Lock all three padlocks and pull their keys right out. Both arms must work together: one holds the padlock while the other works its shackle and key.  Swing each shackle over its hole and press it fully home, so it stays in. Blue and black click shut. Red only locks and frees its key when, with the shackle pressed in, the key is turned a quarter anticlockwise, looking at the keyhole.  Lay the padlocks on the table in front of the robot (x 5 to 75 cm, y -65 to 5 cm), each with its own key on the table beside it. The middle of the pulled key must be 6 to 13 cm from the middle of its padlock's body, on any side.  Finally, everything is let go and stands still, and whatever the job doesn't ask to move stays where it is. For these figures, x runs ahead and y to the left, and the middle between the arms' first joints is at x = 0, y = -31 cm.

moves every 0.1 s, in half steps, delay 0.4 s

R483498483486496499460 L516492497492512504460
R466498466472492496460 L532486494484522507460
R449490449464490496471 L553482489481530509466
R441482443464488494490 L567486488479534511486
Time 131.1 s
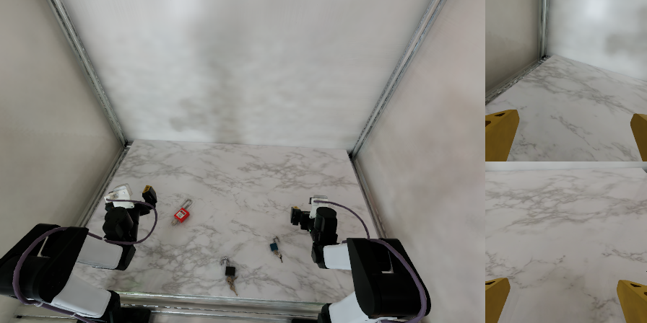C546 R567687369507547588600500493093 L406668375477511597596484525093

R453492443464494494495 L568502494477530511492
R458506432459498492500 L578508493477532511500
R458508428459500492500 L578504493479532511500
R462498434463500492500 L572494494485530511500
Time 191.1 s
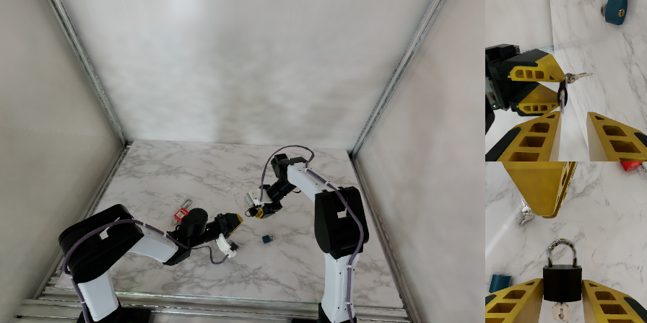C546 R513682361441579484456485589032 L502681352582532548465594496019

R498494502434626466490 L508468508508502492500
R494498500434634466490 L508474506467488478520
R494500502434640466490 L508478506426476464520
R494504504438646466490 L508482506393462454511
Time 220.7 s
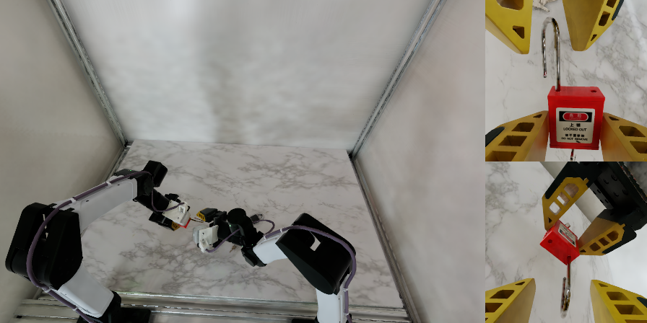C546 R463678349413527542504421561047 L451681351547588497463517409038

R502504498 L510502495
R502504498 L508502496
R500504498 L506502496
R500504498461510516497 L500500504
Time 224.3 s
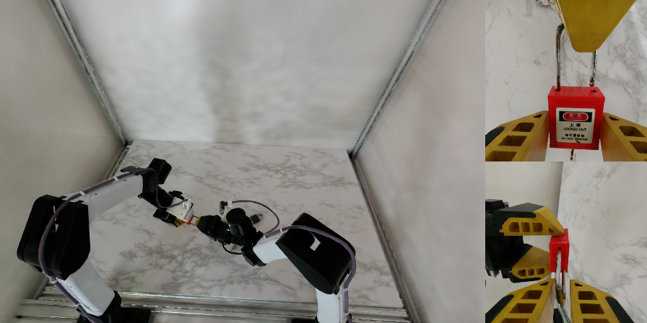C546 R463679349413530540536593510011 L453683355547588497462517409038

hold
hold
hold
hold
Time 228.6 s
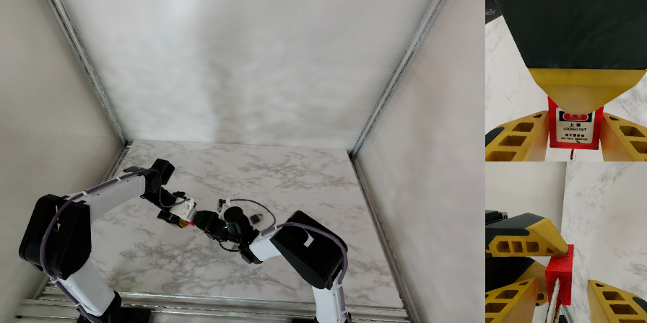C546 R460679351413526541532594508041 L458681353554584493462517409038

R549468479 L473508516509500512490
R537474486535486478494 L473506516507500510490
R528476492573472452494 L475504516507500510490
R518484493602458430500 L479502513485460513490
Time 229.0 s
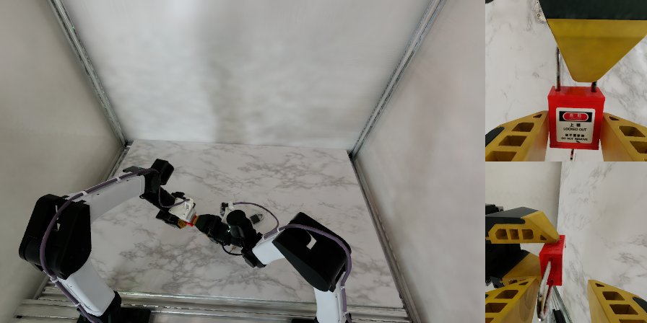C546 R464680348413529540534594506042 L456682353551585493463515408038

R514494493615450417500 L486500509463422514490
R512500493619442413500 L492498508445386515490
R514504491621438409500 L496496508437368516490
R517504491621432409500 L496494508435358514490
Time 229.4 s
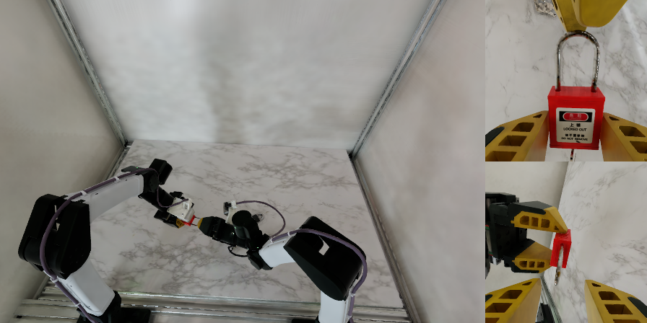C546 R468677347414530541543586527036 L454683354549587494464514408038

R517504491621428407500 L498492508433352514490
R512496495590446431500 L500492508445374511490
R504490498557462453500 L502492508461402510490
R500488494530478472500 L504490508472428508490
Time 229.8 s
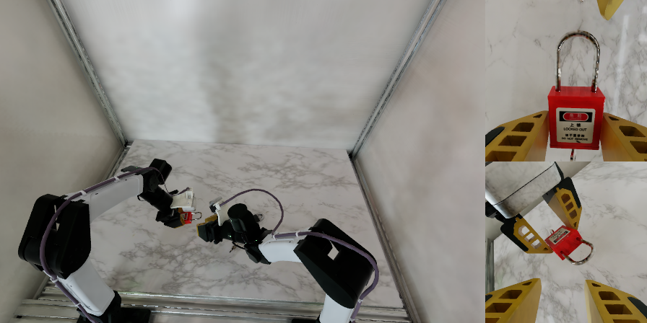C546 R467677347417540539553533578036 L452684354546589495512489401038

R498484494515486481500 L506488508482446507490
R498486494507490488500 L504488508486456505490
R498486496503494490500 L505488510490460505490
R496490496502494492500 L505488510492464504490
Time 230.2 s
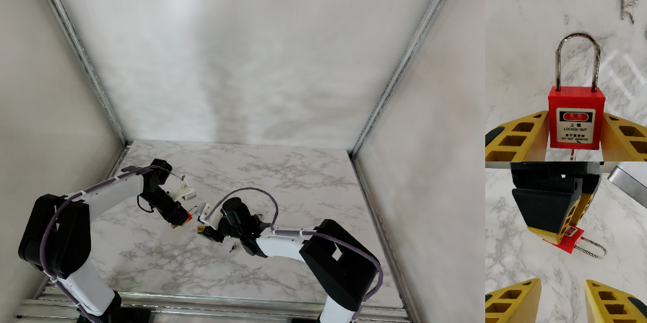C546 R467676349421548538532480592036 L451684354543590496564466431038

R498494494500496492500 L505488510494468504490
R500500492498496492500 L505488510480436507490
R505506490494498492500 L505486510467402510490
R507510490492500494500 L505486512457376511490
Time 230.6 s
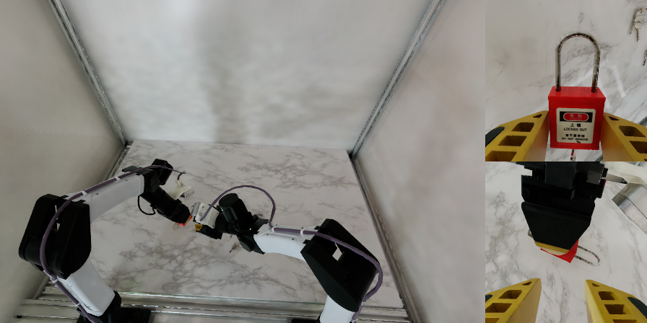C546 R465673350422549538526470592036 L451684354542590495578461451038

R507510490492500494500 L505486512451360511490
R507510490492500494500 L503484512451352511490
R507510490492500494500 L503484514451348511490
R505506490494500496500 L503484514451346511490
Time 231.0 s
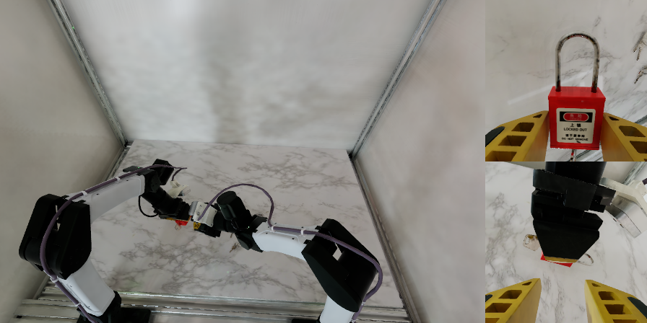C546 R464672350422549538524467591036 L451684354541591496590459484038

R504500494 L501482514453344511490
R502494496 L501482514471386510490
R500492498 L501480516486428507490
R500490500 L501480516500464506490
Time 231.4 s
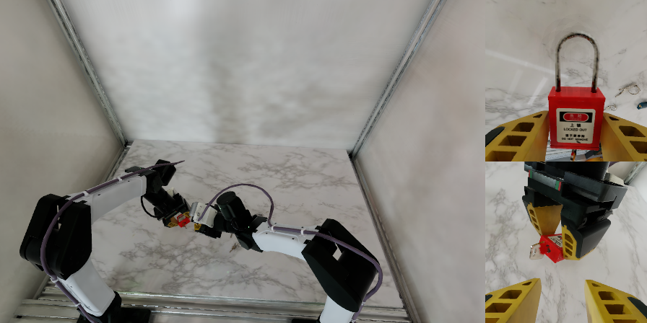C546 R465673350423551537523469592036 L452685353538592496578470556038

R498488500 L501478516506482504490
R498488500 L501478516510490503490
R498488500 L503478514512494503490
R498488500 L503480512512498503490
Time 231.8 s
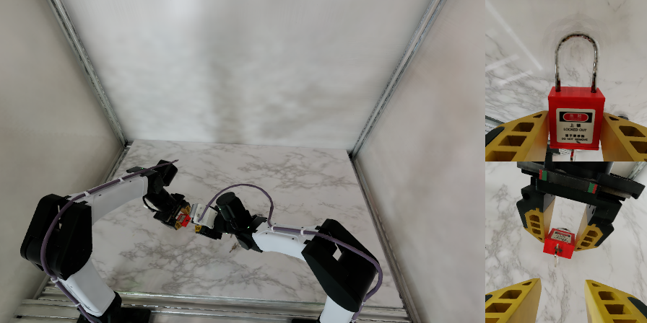C546 R465674349423553536523470593036 L452685353536593496539488591038

R498490500 L503482512510500501490
R500494500 L501490512508500500490
L500498508
L500500504
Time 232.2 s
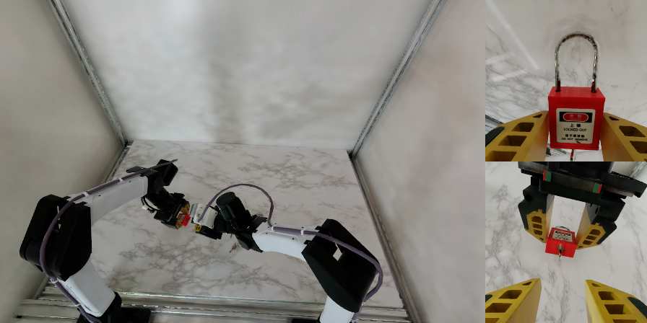C546 R465674349423553536523469592036 L452684354534594498534489594038

hold
hold
hold
hold
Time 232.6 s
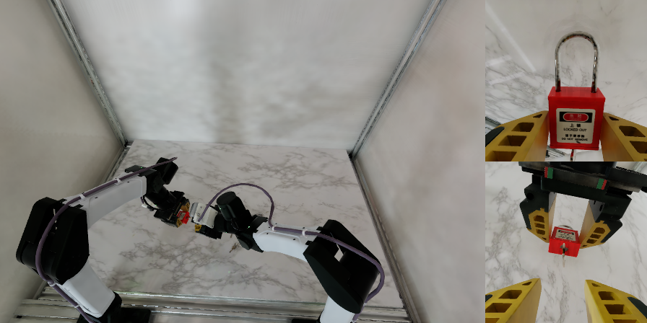C546 R465673349423552537523469592036 L452683355534594501534487593038

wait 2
L500504498
L500504498
L498504496
L498504496
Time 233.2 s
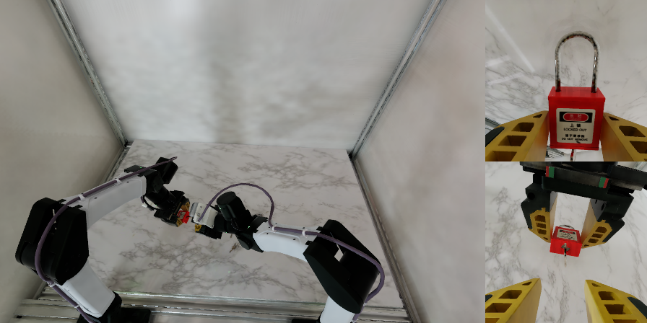C546 R465673349423552537523470592036 L452682355534594502533486593038

L498504496
L498504496
L500504496
L500502496
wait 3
R500500500502500504500 L516494493
R500500500502500506500 L525486490
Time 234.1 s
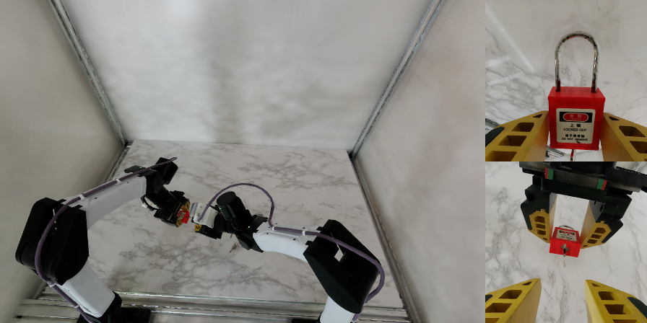C546 R465673349423552537523469592036 L452683355534594502534486593038

R500500500504500506500 L529484488
R502506498 L529482490
R504508498 L526480494
R504510498 L524480497
R504512496 L518480499
R504512496 L516480501
R502508498 L516478501
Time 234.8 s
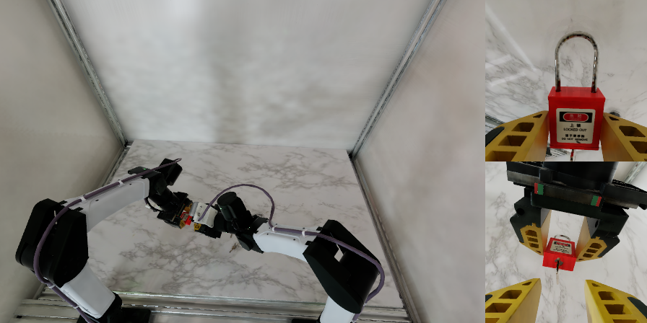C546 R464672350422549538524468592036 L455682353535594501535486592038

R502504500 L518476501
L520474501
L516476503
R500504500 L510478505
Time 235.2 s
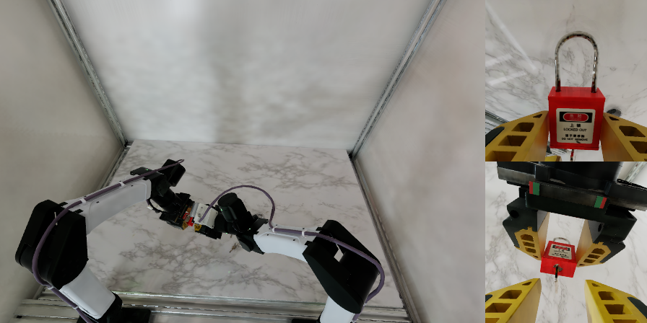C546 R465672349422549538524468592036 L458681352535594501535486593038

L506480506
L504480508
L504480508
L502484504
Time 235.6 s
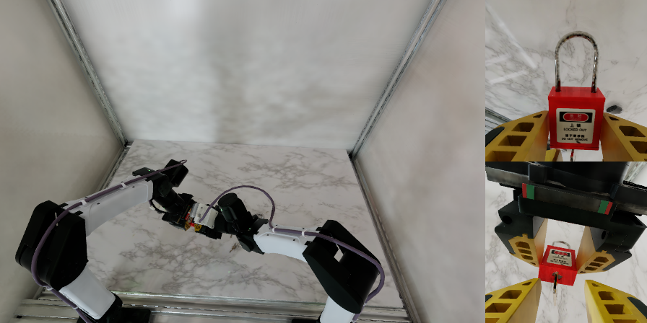C546 R465673349422549538524468592036 L460680351535594501535486593038

L500494498
L498500494
L498502496
hold
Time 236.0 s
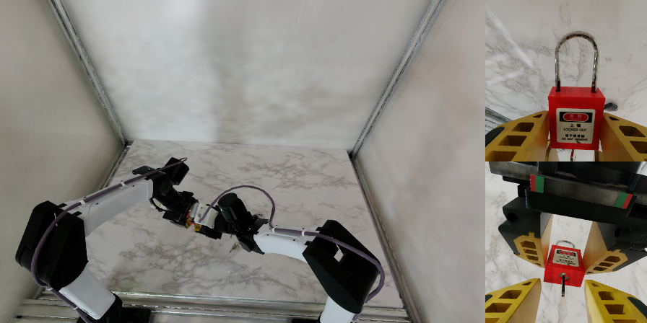C546 R465673349422549538524468592036 L461678352536593503534484593038

hold
hold
hold
hold
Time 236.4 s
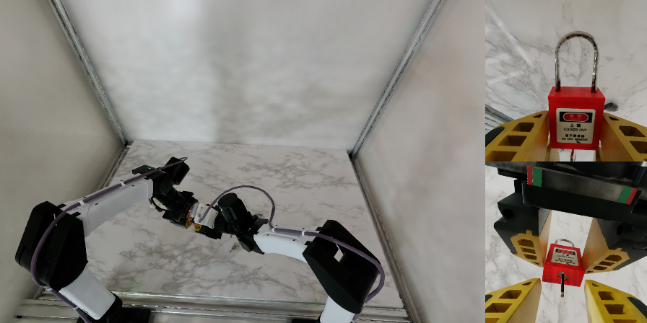C546 R465673349422549538524468592036 L461678352535594502534486593038

R500502498498500500464
R500502498498500500464
R500502498498500500486
hold
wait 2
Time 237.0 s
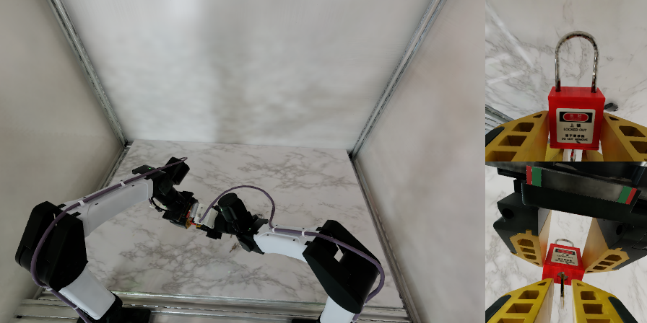C546 R465673349422549538524468592008 L461678352535594502534486593038

R500502500535478482499
R500502500570458466499
R500502500599440452499
R500502500615432443499
R500502500623426441499
R500502500629424438499
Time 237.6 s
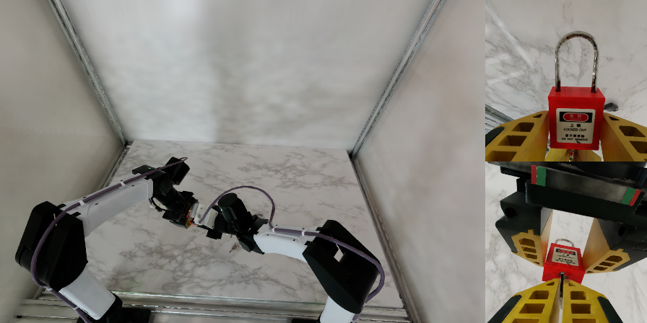C546 R465673349421549538520462590002 L461678352535594502534486593038

R500502500629424438499
R500502500629424438499
R510498497590448457499 L490506505502498508490
R518492493553470475499 L479512511505496516490
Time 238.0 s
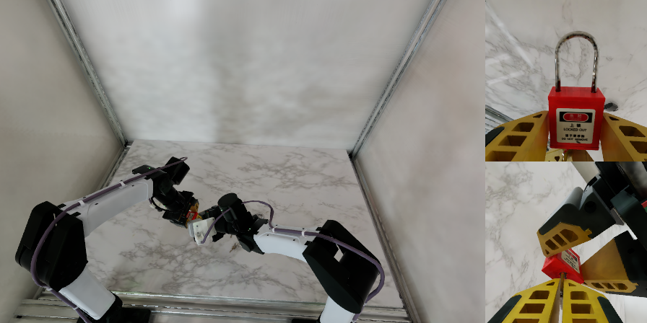C546 R465672349421549538481423560002 L461678352535594502534485593038

R521488489525486486499 L475516514505496520490
R525484484512492493499 L467518516507494522490
R523482487504498496499 L465518518507494522490
R519482489498500498499 L459520522507494524490
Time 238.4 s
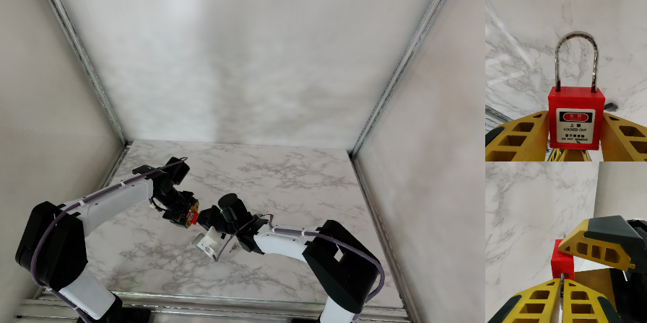C546 R465673349421549537449414505002 L461678352534594502534485593038

R517480489496502500499 L453522525510492525490
R517480489492502502499 L451522525510492525490
R519480489490504503499 L449524525510490527490
R519480489488504505499 L446526527510490529490
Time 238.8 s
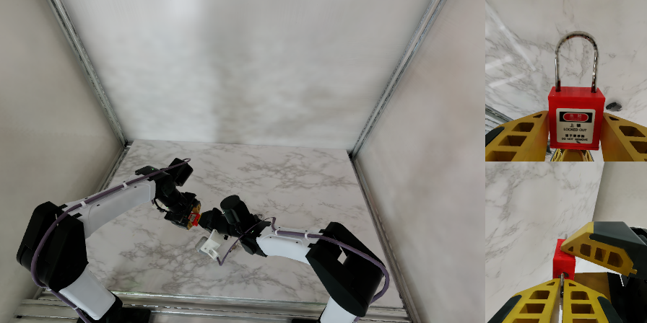C546 R466673348421549538447415500002 L462678350533594502536485592038

R519478489488506505499 L444526529510490529490
R519478489488506505499 L442526530510488531490
R519480487494500500499 L453524523508490526490
R521488487502496496499 L469520514503492518490
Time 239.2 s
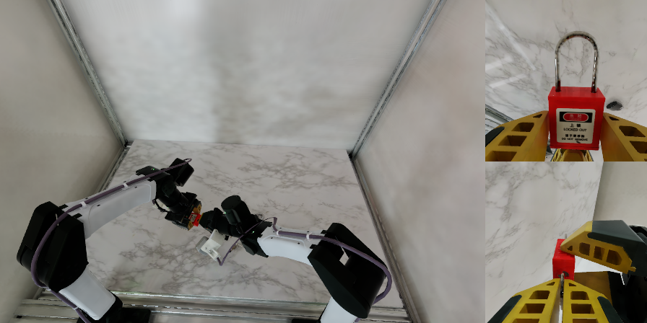C546 R467672347421549538448414503002 L463678350533594502537485592038

R521494489504494492499 L479518509501494514490
R519496491504496492499 L484518505499494510490
R514496493504496494499 L486518503498496508490
R512496495502496494499 L488516503496496506490
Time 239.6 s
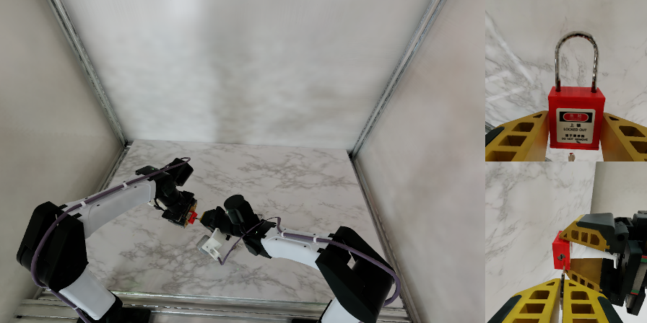C546 R469669347421547538451413506002 L457679353522597509536484592038

R512498495 L488516503496496506490
R510496495 L492516500496496504490
R508494498 L494514500
R504496498 L496510500
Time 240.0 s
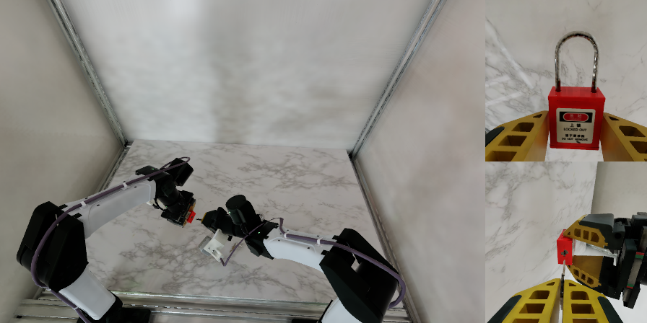C546 R470669346421548538450414504002 L456679354519598510535484592038

L496506500
L498504500
hold
R498496502
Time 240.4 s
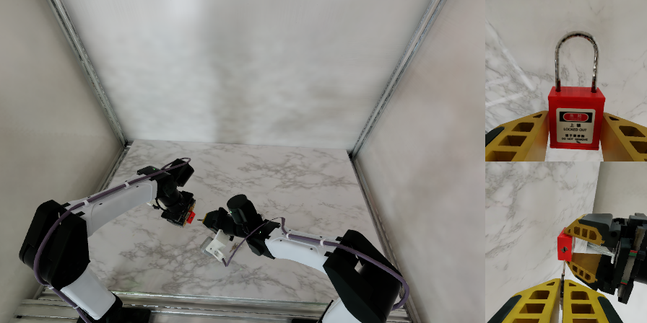C546 R471669345421549537448414503002 L455681354517598510534485593038

R498494502
R498494502
R498496502
R498494502
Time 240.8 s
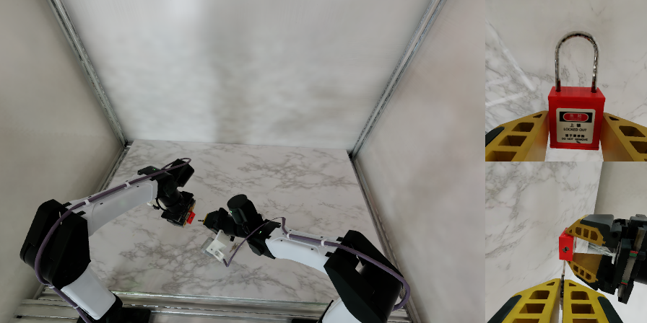C546 R471669345421550537447415503002 L455681354516598509534486593038

R498494502
R498494502
R498494502
R498494502
R498496502
R498496502
R498496502
R498496502
R498496502
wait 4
R500500500461524512499 L502506496500502508490
R500502500421548523499 L504510492501504514490
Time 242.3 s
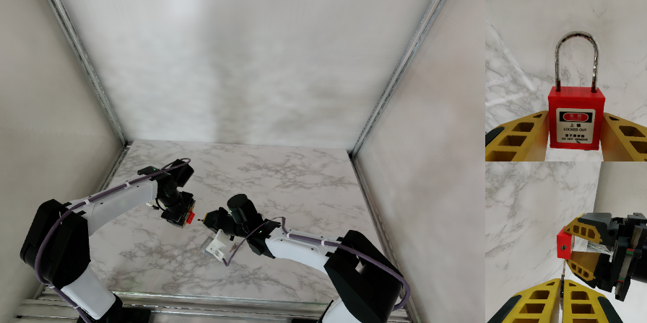C546 R471669345421550537448415503002 L455681354516598509534486593038

R502504500390570529499 L507518486501504520490
R504512496372582530499 L511522479501506522490
R517536485387574525499 L513524477499506524490
R531560474409562517499 L509528477500504526490
R544588463427550512499 L505530478500504528490
R553600455438544510499 L503528478500504528490
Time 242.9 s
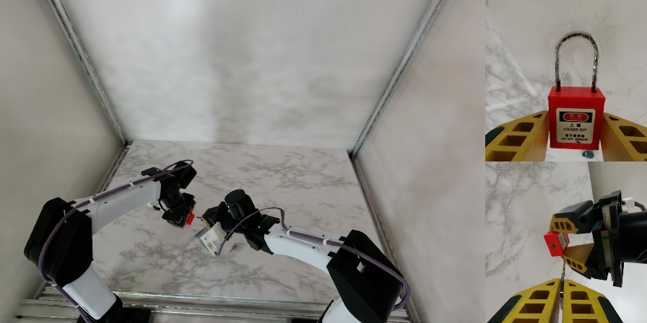C546 R470665346422552536462416540002 L455683354511599509535488593038

R550598457447542513499 L499528480500504528490
R540582466455542517499 L495528482500504528490
R525572478461542520499 L491528485500504528490
R513568487463542522499 L489526489500504528490
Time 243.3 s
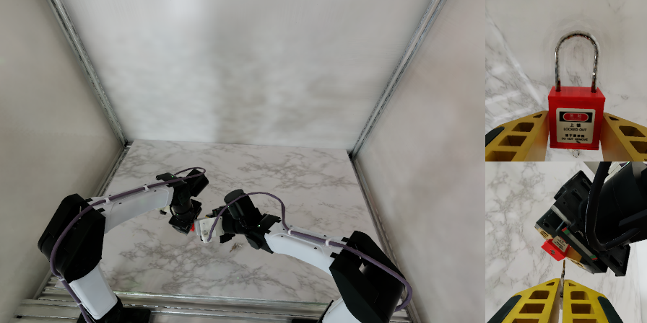C546 R474671343426559533488441579002 L458688351500600508539492592038

R496560502477532517499 L486526493501504522490
R486562509485520509499 L484526497501502516490
R486558507492512502499 L486522501503502510490
R488550503498508500499 L488522503502502508490
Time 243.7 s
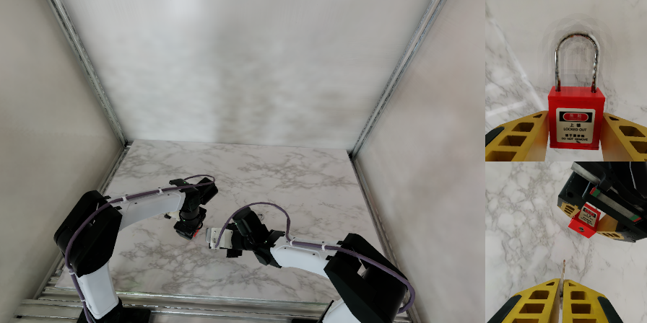C546 R480684336429563530506463593002 L458694349489599507541498591038

R488542501 L490520505502502506490
R492538500 L492516504502502506490
R496534498 L494508502502504504490
R500530498 L494504502502504504490
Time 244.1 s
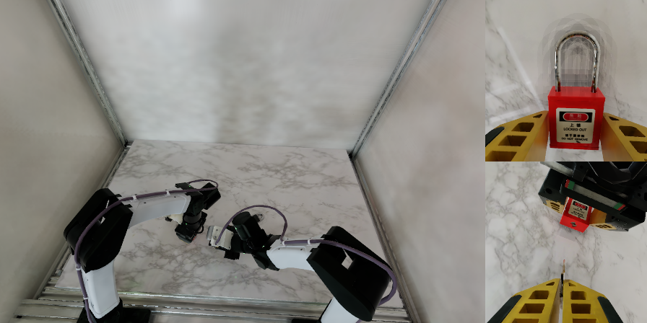C546 R479690338428562532517472594002 L456699348483598506541501591038

R502528496500504496521 L494500500502504504520
R502530494500502494521 L494498502502504506520
R502528494500502494515 L494496500502504506519
R504528494500502494500 L494494500500504506500
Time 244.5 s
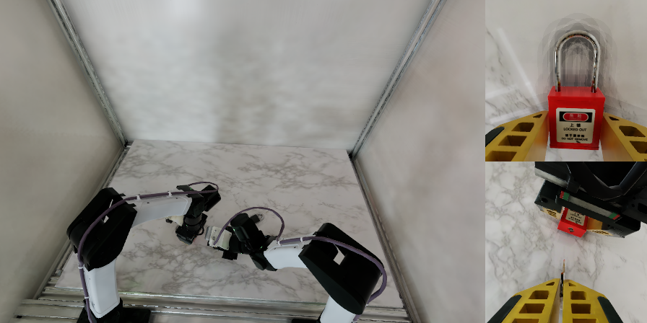C546 R478692338427560533518471594002 L456701348483598507541501591038

R508506492500502494500 L496476498
R512482491 L496458498
R525444484 L498420498
R539408480 L500382500
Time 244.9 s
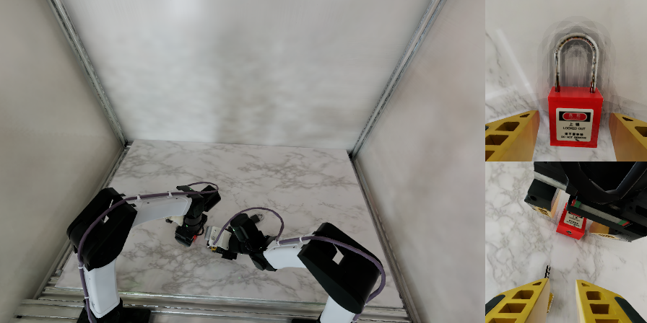C546 R477692339427560533519471594021 L456702348483598507541500591057

R533426482 L500392498
R523472487498502492500 L493420490
R519522489491502486500 L485454483
R519538489491500485500 L487470483
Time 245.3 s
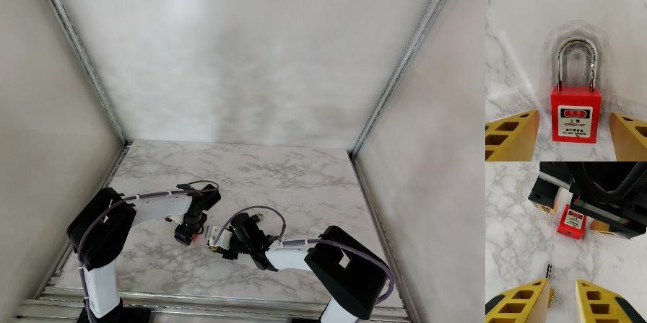C546 R479687337427560533519471594021 L456698349481598507542502591057

R514528493493500488500 L491472488
R512524495495500490500 L496472492
R510518497498502492500 L498472496
R506514500 L500476500
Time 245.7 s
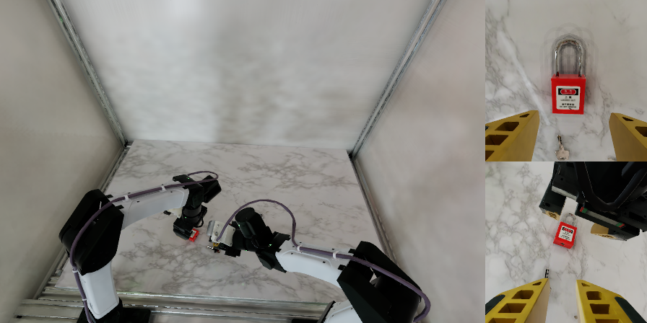C546 R480677336426558534520469593021 L456690350482598508542501591057

R504510502 L500484502
R502508502 L500494500
R502506500
hold
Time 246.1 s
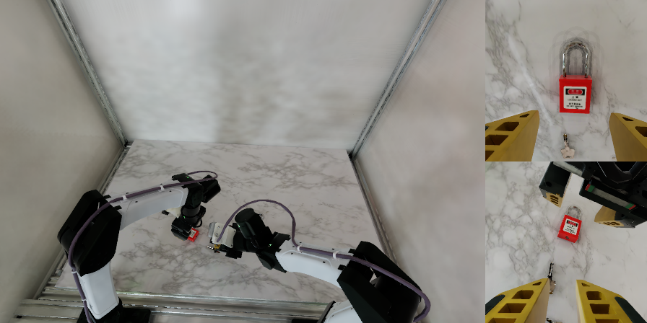C546 R481679335428561533519471594021 L455688349480598506542502591057

hold
hold
hold
hold
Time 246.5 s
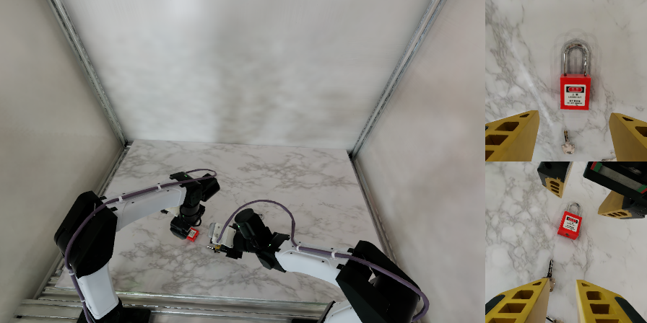C546 R482680335429562533519471594021 L455686348481598507542502591057

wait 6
R519492509498510500528
R539482520498520498528
R564480532498526498514
R582474539498530500500
R580476537498528500500
R578484533496526500500
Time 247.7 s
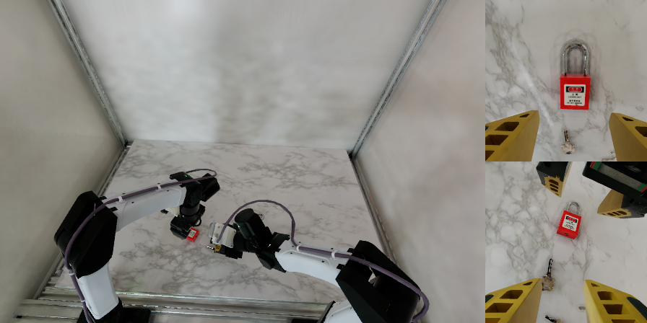C546 R482681336430562534520471594042 L455686348481598507542502591057

R578488531496524500500
R576490528496522500500
R576488528496522502500
R576488528498520502500
